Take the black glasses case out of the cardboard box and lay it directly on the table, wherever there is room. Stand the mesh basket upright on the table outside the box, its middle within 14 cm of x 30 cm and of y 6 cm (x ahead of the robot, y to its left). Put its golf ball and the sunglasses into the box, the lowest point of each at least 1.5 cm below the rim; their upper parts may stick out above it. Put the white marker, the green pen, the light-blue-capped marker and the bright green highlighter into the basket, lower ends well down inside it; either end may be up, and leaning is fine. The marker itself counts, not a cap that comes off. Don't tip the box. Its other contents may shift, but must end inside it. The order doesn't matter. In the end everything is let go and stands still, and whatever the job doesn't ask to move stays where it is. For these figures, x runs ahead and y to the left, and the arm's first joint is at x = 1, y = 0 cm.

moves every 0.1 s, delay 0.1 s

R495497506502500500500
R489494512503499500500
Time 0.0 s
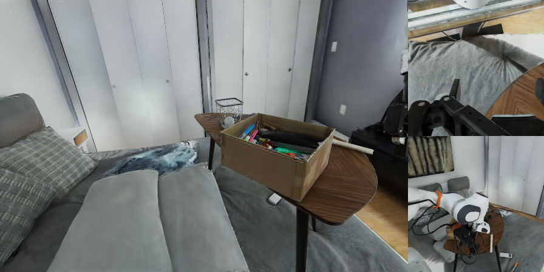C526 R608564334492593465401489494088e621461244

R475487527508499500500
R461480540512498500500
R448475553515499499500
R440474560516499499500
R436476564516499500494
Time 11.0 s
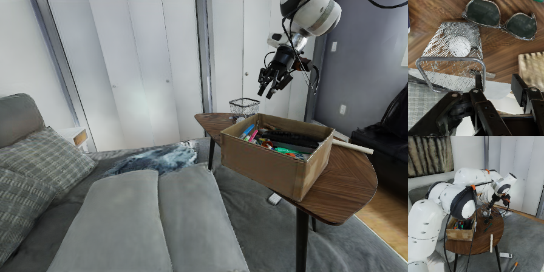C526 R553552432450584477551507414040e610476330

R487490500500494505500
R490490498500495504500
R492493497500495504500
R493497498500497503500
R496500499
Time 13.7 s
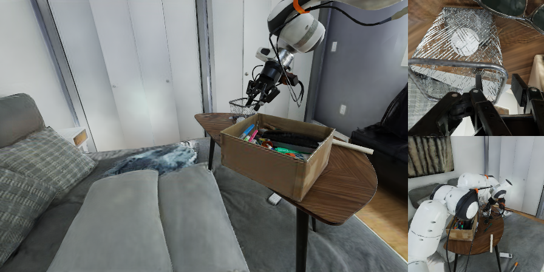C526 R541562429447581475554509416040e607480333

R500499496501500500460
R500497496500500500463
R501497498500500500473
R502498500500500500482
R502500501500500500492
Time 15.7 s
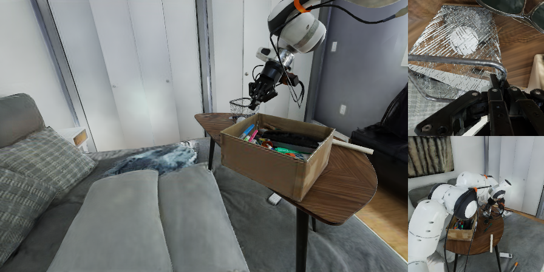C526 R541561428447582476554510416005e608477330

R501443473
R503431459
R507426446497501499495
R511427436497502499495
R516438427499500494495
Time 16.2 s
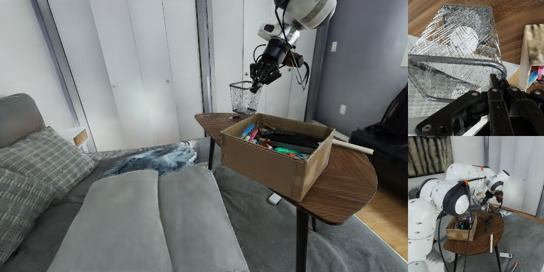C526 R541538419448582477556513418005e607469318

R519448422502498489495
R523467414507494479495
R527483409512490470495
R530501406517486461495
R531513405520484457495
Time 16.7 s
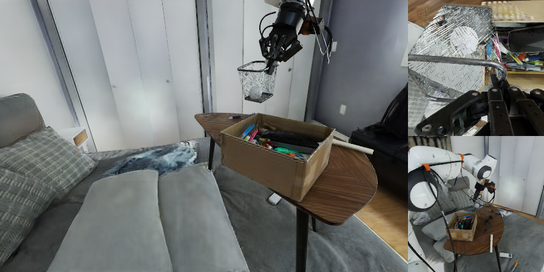C526 R547525392472594482569506427005e606458291

R532522408523483455495
R534526413526483455495
R533527423528483456495
R532525433530483457495
R525521452532484460495
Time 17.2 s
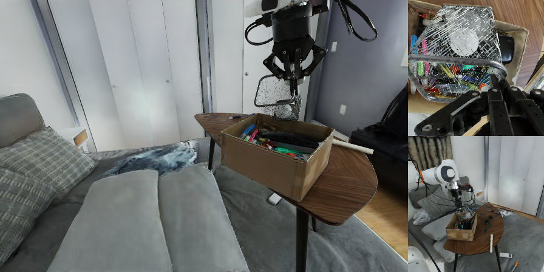C526 R554535359531595509582478448005e603458258

R518518468533485462495
R511514484533486468495
R505511495531487473495
R502507501529488479495
R500503505528489482495
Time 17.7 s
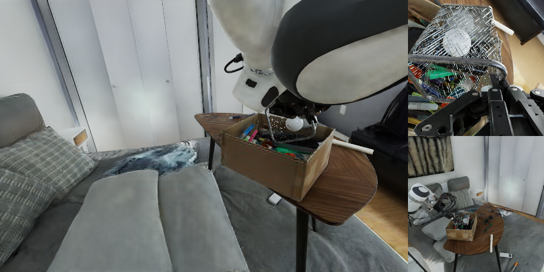C526 R557545348560563548579459454005e600464239

R499499506526490486495
R498497507525491487495
R497494507521493491495
R497492507517495494495
R496489507512497498495
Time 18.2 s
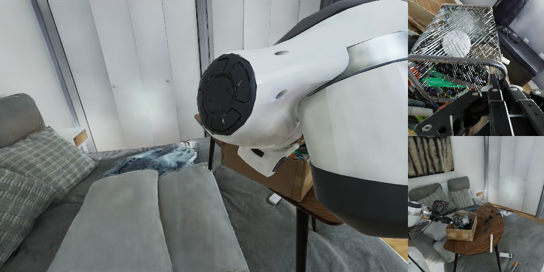C526 R558549348563539568577455454005e597468233

R495487507509498500495
R495487507507499502495
R494487507507500502495
R494488506506500503495
R494490505505500502495
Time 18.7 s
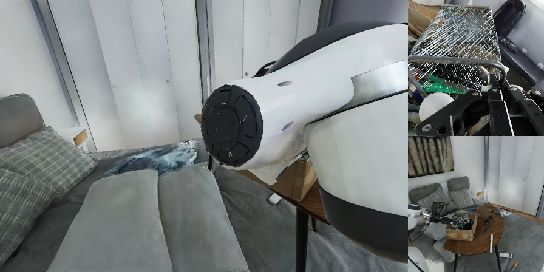C526 R558548349562534570577457453005e596469231

R495493503503500502495
R496496501
R498498500
hold
hold
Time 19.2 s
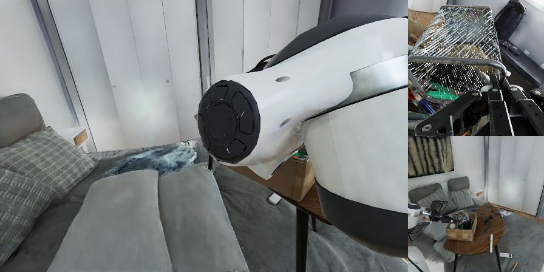C526 R557546350562533572578460452005e596470230

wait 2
R502497501496502502495
R504493503493503505495
R508480505485507512495
R512471504476510519495
R518462495468511528495
R524456487464512535495
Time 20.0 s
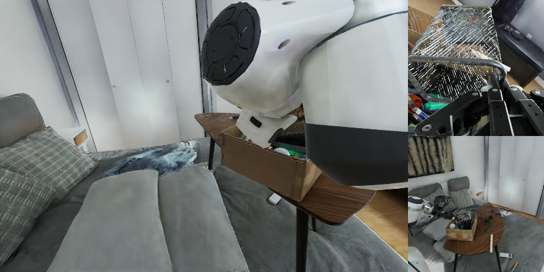C526 R560538354561552560579466449005e602468232

R534459474462511539495
R541465465462510542495
R547480458462509543495
R550492454463508545495
R549511454463507546495
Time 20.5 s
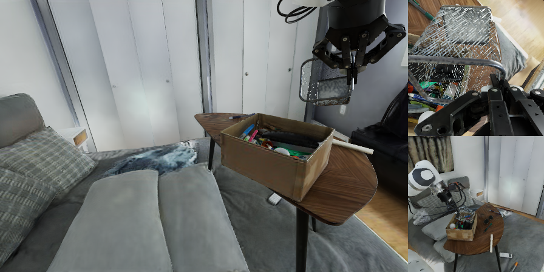C526 R578523347528594518581487442005e620467232

R545525456463507547495
R535544460464507546495
R524556465465507546495
R509566473470505540495
R498570480474504535495
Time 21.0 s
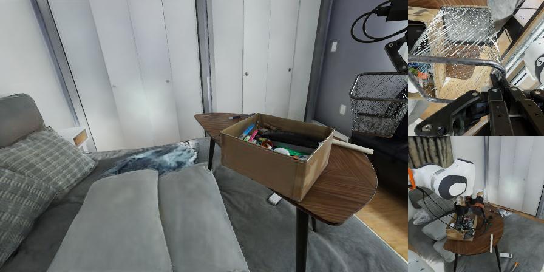C526 R597535336474594479572505431005e631469232

R488568489482501524495
R483566496488500516495
R482555498493498510495
R482545498496497507495
R484530497497497507495
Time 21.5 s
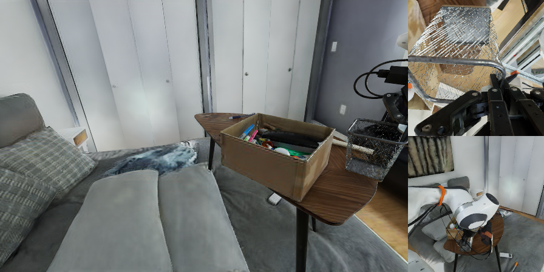C526 R596557334458585468568507427005e633465240

R486520496498497507495
R487511495498497507495
R487507495498497506495
R487505495498497506495
R487505495498497506495
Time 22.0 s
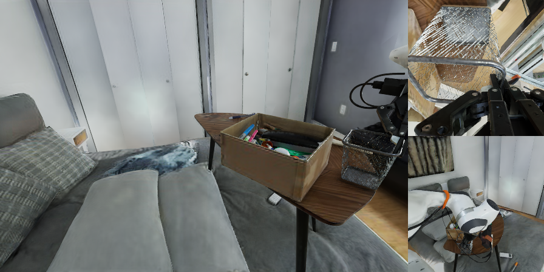C526 R596560335457585468568507427005e632463244

R487505495498496506495
R487505495498496506495
R489505495498497505495
R493504497499498503495
R497503498
hold
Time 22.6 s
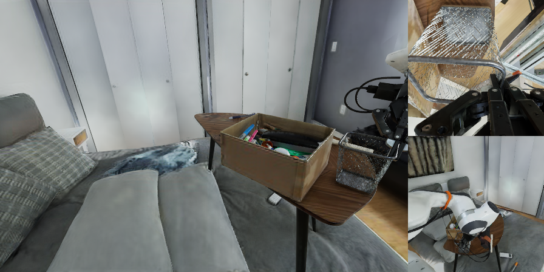C526 R593562333454582465570509429005e633463245

hold
hold
R500500500500500500525
R500500500500500500525
R500500500500500500523
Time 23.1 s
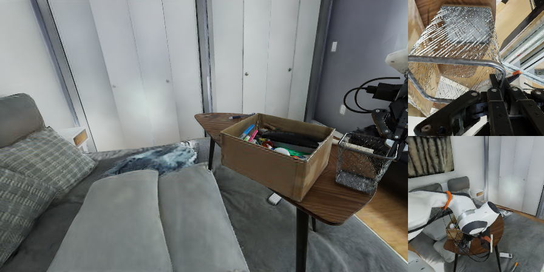C526 R593562333454582465570509429016e633463246

R500500500500500500514
R500500500500500500505
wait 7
R502495501
R504490503
R507476506498505499500
R510463508496509499500
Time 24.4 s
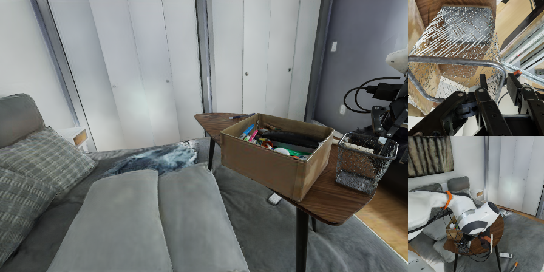C526 R593561334454582466570510429030e633463245

R505455511490522497500
R499451513486533495500
R486460518481545493500
R474470522477552491500
R464483527475556490500
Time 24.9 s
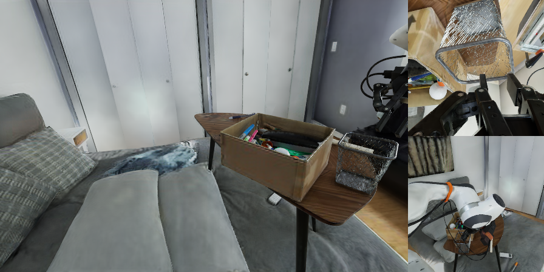C526 R590547342443578474536495407030e630463244

R459492533474558489500
R457499536474559489495
R456503537473560489494
R457505538473560489493
R457505539473560489500
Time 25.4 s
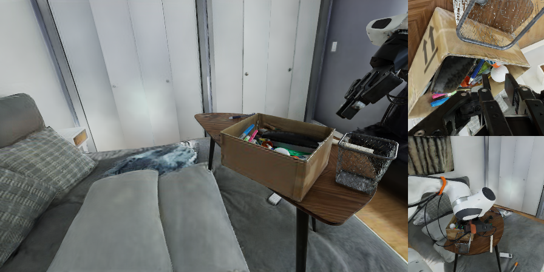C526 R572544356439579494464466413023e622461244

R457505539473560489500
R457505540474561490500
R456504542474561490500
R456505543475559491500
R468504533481543493500
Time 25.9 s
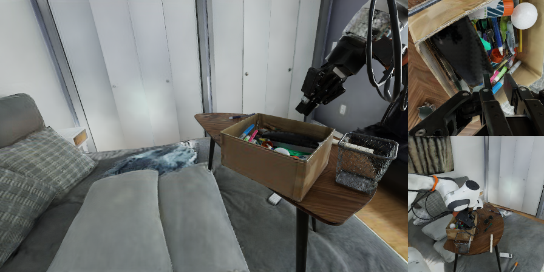C526 R555545370451587511414455475021e612459248

R468506533481542494500
R479506525485531496500
R475508529484536494500
R481507523487528494500
R476508526485532492500
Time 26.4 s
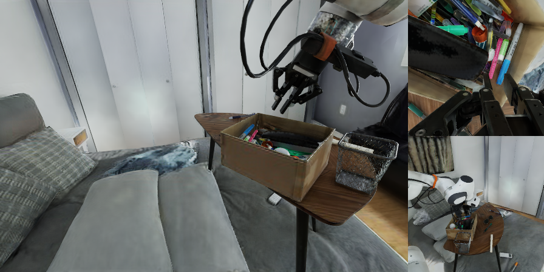C526 R545547379460590514412458523021e604457258

R471508529483537492500
R473508528485534493500
R475507524487528494500
R485505517491518496500
R493503511494510497500
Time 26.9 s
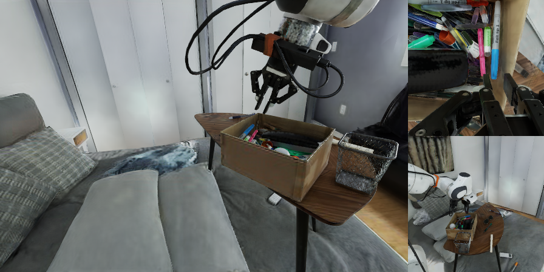C526 R537549386470595512425468558021e600456269

R498502506496506497500
R500501503497504497500
R500501501498503496500
R499501500498502496500
R499501499498501497500
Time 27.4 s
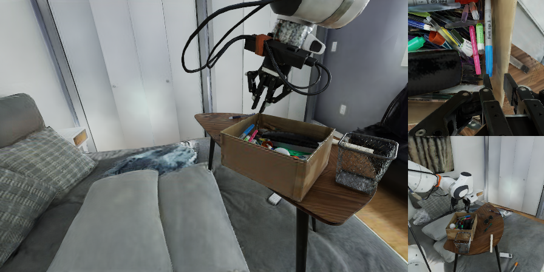C526 R536549388471595512428470562021e599456273

R500500498
hold
hold
hold
hold
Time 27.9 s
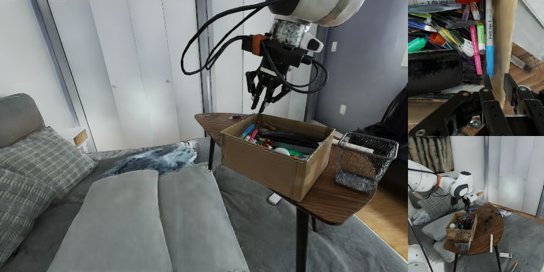C526 R536549388473596511427472563021e599456274

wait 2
R498507500
R497513500
R495526501
R493537503
R493542505
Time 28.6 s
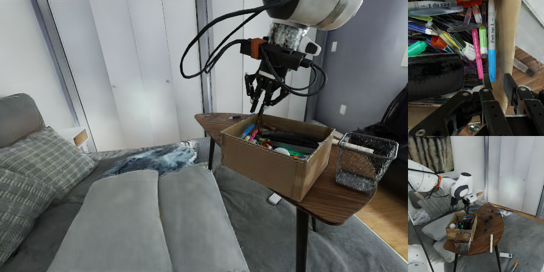C526 R535554387473596509427474563021e599456276

R493542505
R496532505
R497522505
R499512504
R501506503503501500500
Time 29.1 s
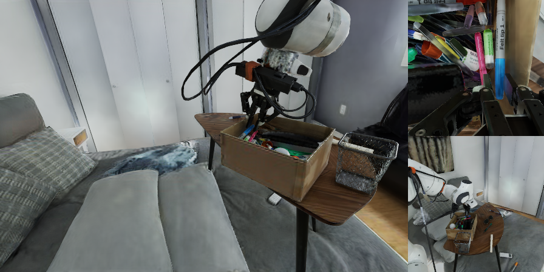C526 R533565388472596508427474563021e600456283

R502504502
R502503502503501500500
R502503502503501500500
R502503502503501500500
R502503501
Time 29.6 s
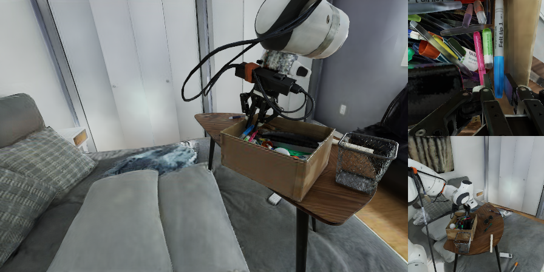C526 R533565389472596509427473563021e600456284

R501502500
R501501499501500500478
R501500499501500500478
R501500498500500500481
R501500497500500500488
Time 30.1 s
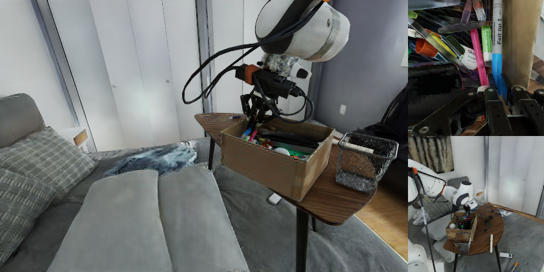C526 R533566389472595511427472563012e600456284

R501500497500500500488
R502500497499500500488
R502500497
R502500497
R502500497
R502500497
R501500497
R501500497
R501500498
R501500498
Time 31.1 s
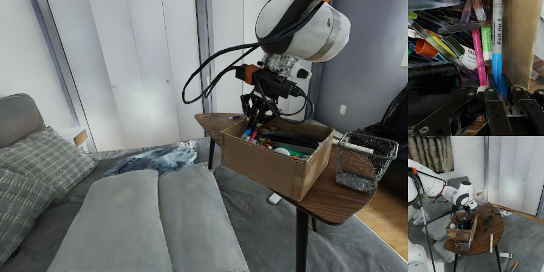C526 R533566389472595511428472563012e600456283

R501500498
R501500498
hold
hold
hold
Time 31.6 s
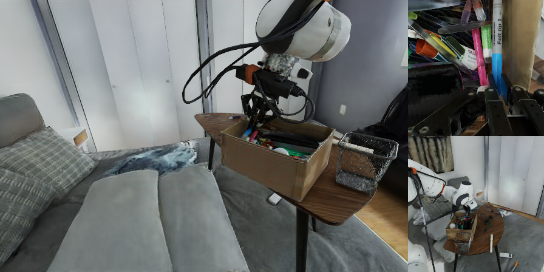C526 R533566389472595511428472563012e600456283

hold
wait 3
R500496501503499497490
R500492501505499495490
R503480502511499489490
R506468503517500483490
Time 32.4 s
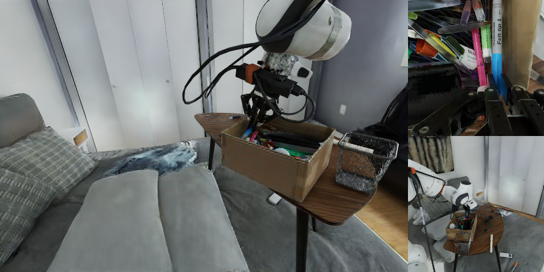C526 R533564388475596512426473561012e599456279

R509450502523501477490
R512436501527502474490
R516423498526503477490
R520416496523503481490
R532419491518504486490
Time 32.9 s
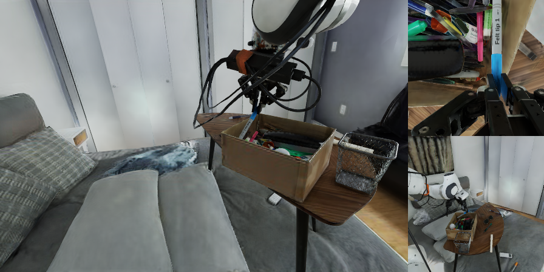C526 R538544385501594535418480554012e595459261

R540425487513505490490
R552439480510507492490
R561452474508508492490
R568467469507510489490
R572477466507512486490
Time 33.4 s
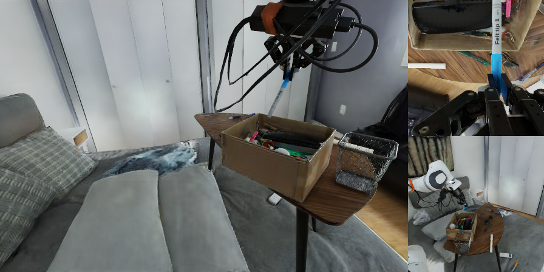C526 R558523375516590541423486562012e595467237

R574486465508513484490
R575490465509514484490
R576495465509515484490
R576498465510516484490
R571503469510515484490
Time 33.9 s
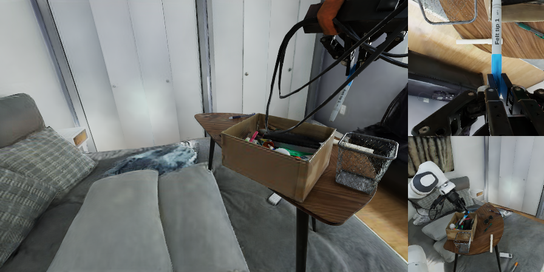C526 R588522358540583538434498575012e595481218

R566506472510514484490
R551506481509511487490
R537503489509508489490
R519498499508505492490
R507493505507502494490
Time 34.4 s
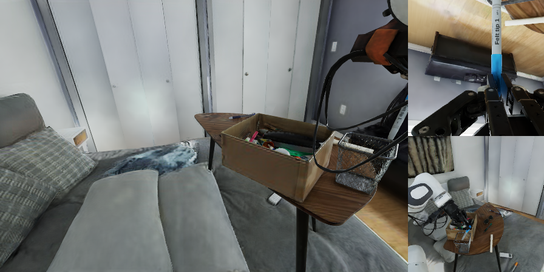C526 R608528347555576534445502584012e594494208

R499490510506501495490
R496489512505500496490
R495489512505499496490
R495489512504499496490
R494490512504499497490
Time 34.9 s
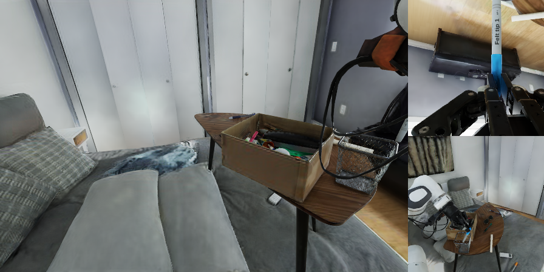C526 R609527346557574535446502584012e593497206

R493492511503499498490
R495495509
R497499506
R499501505
R500501503
